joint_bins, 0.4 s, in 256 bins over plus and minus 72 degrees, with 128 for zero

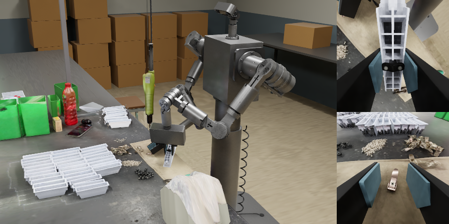R joints 130 -112 -25 53 -9 -80 -66, 423 2 31, 86 1 -50, 2 -100 1, 38. L joints -125 -94 130 -87 -42 110 69, 393 177 95, -18 -29 -94, -84 54 -1, 24. Camera 942 1678 871, -32 -88 -34, -94 34 0

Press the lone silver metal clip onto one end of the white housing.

128 128 127 126 128 130 129 84 128 128 128 128 128 128 128 43
